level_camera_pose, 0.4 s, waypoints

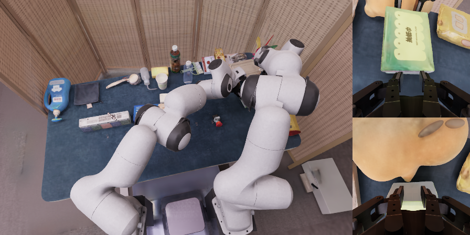R 498 1017 715, -9 100 -2, 35 1 -94, 30. L 353 1019 659, 57 82 -1, 31 -22 -92, 30. Camera 1101, -2 89 46, 100 2 0
R625754429491600498535501406030 L588755415557582499531478408030

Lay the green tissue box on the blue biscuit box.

R605743423492600497530500405030 L571745413556583499530479407030
